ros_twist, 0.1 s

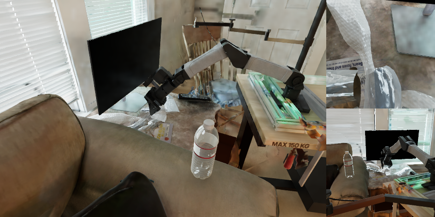R 623 132 68, 67 4 -74, 3 -100 -3, 66. Camera 305 924 638, 27 -79 -55, -95 -32 0

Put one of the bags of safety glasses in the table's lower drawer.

twist: {linear: {x: 0.014, y: 0.002, z: -0.035}, angular: {x: 0.02, y: 0.04, z: 0.01}}
gripper: {position: 0.068}
